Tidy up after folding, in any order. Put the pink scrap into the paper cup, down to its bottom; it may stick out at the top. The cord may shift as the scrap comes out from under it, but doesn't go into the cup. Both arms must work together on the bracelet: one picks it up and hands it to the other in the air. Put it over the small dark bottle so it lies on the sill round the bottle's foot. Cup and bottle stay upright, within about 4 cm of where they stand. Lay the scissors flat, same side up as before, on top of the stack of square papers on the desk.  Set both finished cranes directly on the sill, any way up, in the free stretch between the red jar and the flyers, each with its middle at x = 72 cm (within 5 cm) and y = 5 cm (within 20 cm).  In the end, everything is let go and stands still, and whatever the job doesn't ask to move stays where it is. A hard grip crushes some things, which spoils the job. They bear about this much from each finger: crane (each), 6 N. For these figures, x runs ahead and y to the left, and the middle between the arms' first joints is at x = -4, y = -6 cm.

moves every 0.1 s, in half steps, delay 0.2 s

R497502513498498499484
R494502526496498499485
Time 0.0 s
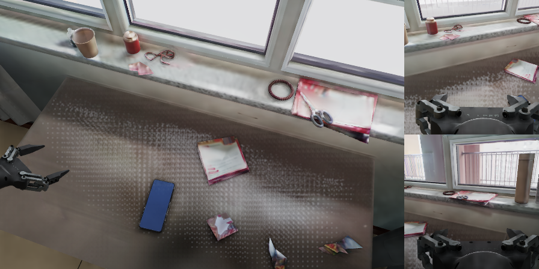C561 R616665262489526596599502511101e553679150 L407668329553559562576499435104e368636192

R489500548491496496489e541468474
R484502561486494495500e561458469
R471510587478490495500
R466510609478490493500
R463504622477488491500e643438522
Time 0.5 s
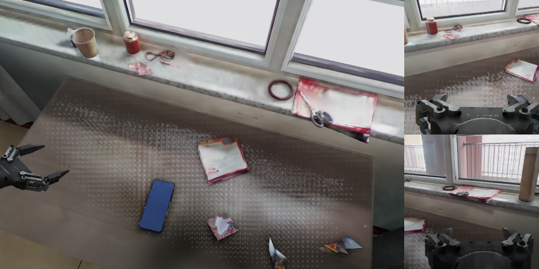C561 R614667275487537592599501514089e567671149 L407668329553559562576499435104e368636192

R463506624475488491500e681356502
R462516620471486490500
R465526615470488493500
R474522615471490492500
R478518616473490490500
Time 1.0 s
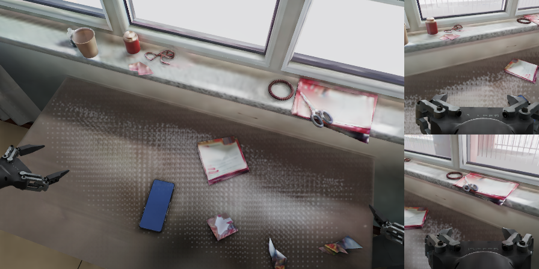C561 R605668308481556581597499523089e603640162 L407668329553559562576499435104e368636192

R482512617475490489500
R488514616473492488500
R493518617472492486500
R487520618473492488500
R488512608478494493500
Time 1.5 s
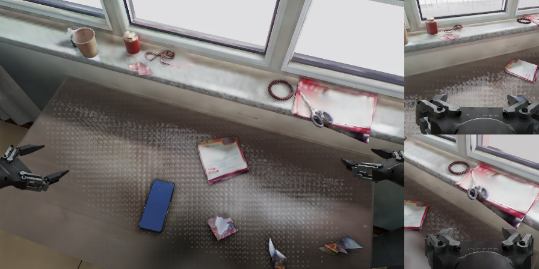C561 R597671338479575563594499533089e621590202 L407668329553559562576499435104e368636192

R493506592484494493500
R501504557491498496500e453462589
R503500530e462464550
R510500514497500497500
R503500514
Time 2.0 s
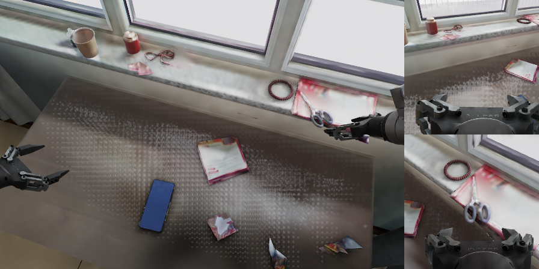C561 R593673356479583551593500537089e612574235 L407668329553559562576499435104e368636192

R500500516498500499500
R497502515496498499500e472480531
R496498511e475480524
R505496505
R505498503
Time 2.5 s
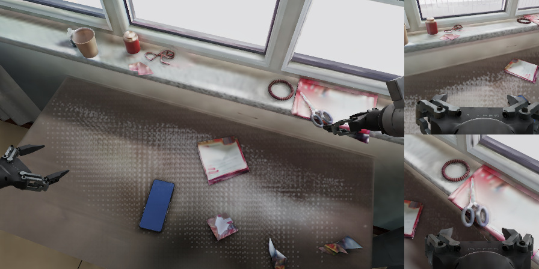C561 R593674359479585549592500539089e607570240 L407668329553559562576499435104e368636192

R500498502
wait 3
R491510512
R483520525
R479532532
R482536535e477510549
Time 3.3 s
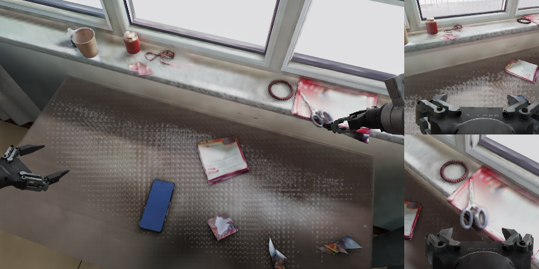C561 R592675361480585549592500538089e605570244 L407668329553559562576499435104e368636192

R486534530e476510545
R495532522
R501528512
R499522504
R499510502500498500460
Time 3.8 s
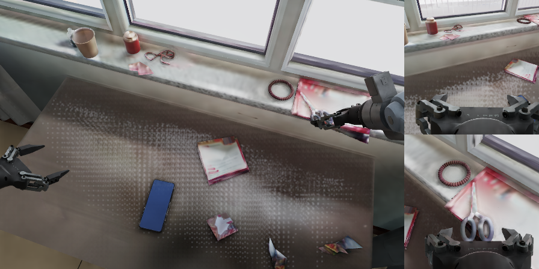C561 R588683368480585549592500538089e602573252 L407668329553559562576499435104e368636192

R500504502500498500460
R500500502500500500460
R498502500500500500460
R500502500500500500460
R500502500500500500460
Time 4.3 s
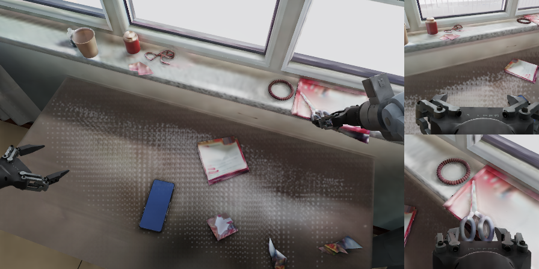C561 R589684368479585549592500539064e602573253 L407668329553559562576499435104e368636192

R495486495
R492470494
R490452492
R489446490e487460480
R489458490e484464485
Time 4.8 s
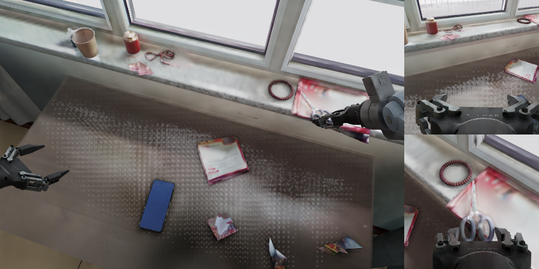C561 R587678367480585549592500539064e601571251 L407668329553559562576499435104e368636192

R494474493
R497490495
R499496496
hold
hold
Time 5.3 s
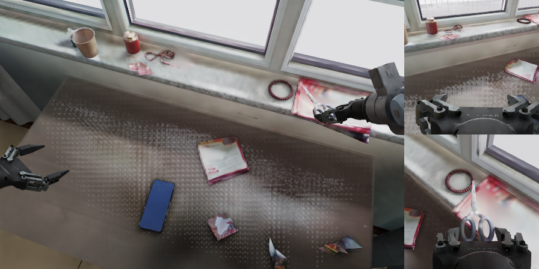C561 R586673366480585549592500539064e599566249 L407668329553559562576499435104e368636192

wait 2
R478498493500496500490
R458496489500492500490
R422494483500484500490
R398490479500478500490
R381494473500476500490
R376498470502474500490
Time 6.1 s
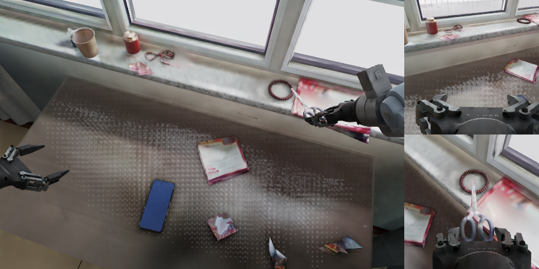C561 R570672362474585546587500549064e597564249 L407668329553559562576499435104e368636192

R373518468500472500490
R380534469500470500490
R395564471500470500490
R405586473498472500490
R422606475498474500490
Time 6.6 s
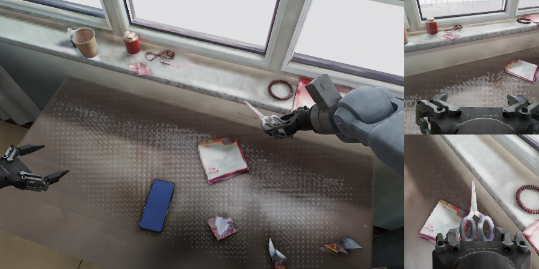C561 R543678355464584540574499568064e592564255 L407668329553559562576499435104e368636192

R434610481500474500490
R447614484498478500490
R453608491500480500490e496582554
R469602497500486500490e506586542
R477592499500494502490
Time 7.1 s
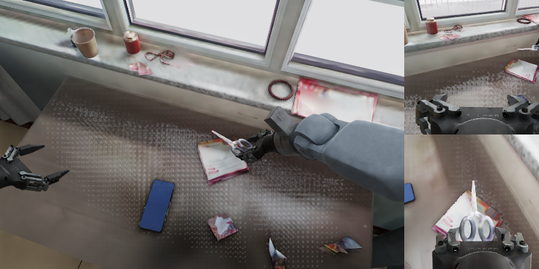C561 R526708350456585529556500583064e588578269 L407668329553559562576499435104e368636192

R491576504
R497566503
R503546505e510546508
R503532503e513538501
R501510506500500500520
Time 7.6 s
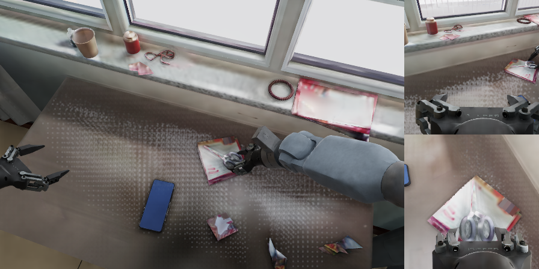C561 R524725349455585528554500584064e588592275 L407668329553559562576499435104e368636192

R501502506500500500520
R501498506502500500518
R499498504502500500506
hold
hold
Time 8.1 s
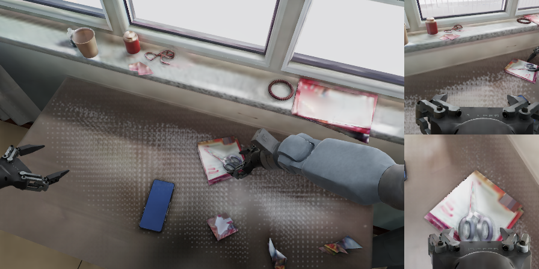C561 R524726350456585529554500584083e590594275 L407668329553559562576499435104e368636192

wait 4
R511480493
R522460487
R542430488500504500500
R549414489498506500500
R553400514500512500460
R551398535500518500460e529458450
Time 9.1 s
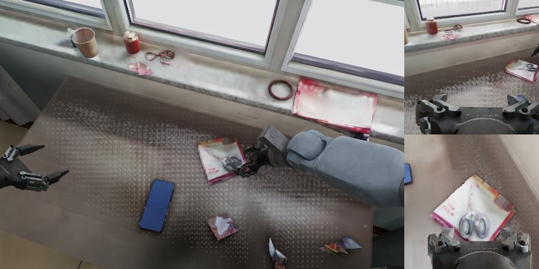C561 R530713348456585529555500583083e594586269 L407668329553559562576499435104e368636192

R553394549500522500460e524466455
R553390557502524501478
R556392565502524500489
R563398567502524500500
R572416580502524500500
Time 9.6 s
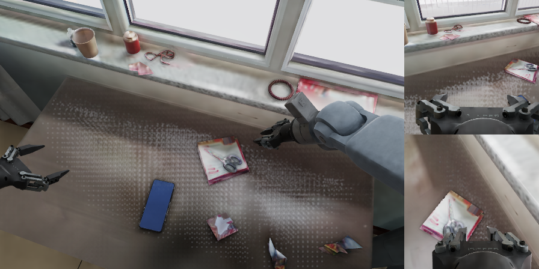C561 R545684360463585537571501570032e597576260 L407668329553559562576499435104e368636192

R580432586502526500500
R588460594502528500500
R593482597502526500500
R584504585500522500500e465526551
R578508576500520500500e462528550
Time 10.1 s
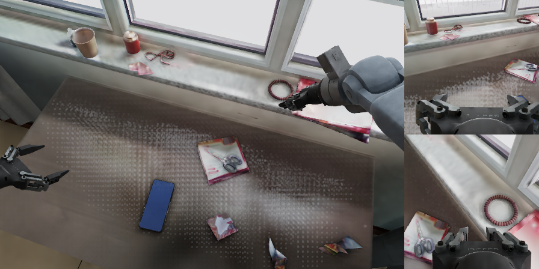C561 R562673380471585544584500555032e594575262 L407668329553559562576499435104e368636192

R558508554501512498500
R541504535502510500500
R520502516
R507502504
Re491496504
